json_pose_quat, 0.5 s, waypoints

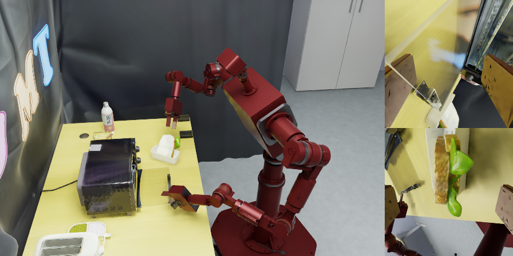R 428 -401 153, 36 54 -76, -56 -53 -64, 74. L 591 38 62, 53 -74 -42, 49 -13 86, 51. Base. Camera 945 1297 1346, -29 -77 -56, -94 35 0
{"right": {"position": [0.428, -0.401, 0.153], "rotation": [0.339, -0.871, 0.348, -0.070], "gripper": 0.074}, "left": {"position": [0.591, 0.038, 0.062], "rotation": [0.534, 0.749, 0.385, 0.080], "gripper": 0.051}, "base": [0.000, 0.000, 0.000]}

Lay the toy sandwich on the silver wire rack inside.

{"right": {"position": [0.430, -0.397, 0.149], "rotation": [0.339, -0.871, 0.348, -0.071]}, "left": {"position": [0.594, 0.038, 0.058], "rotation": [0.538, 0.746, 0.384, 0.082], "gripper": 0.049}}
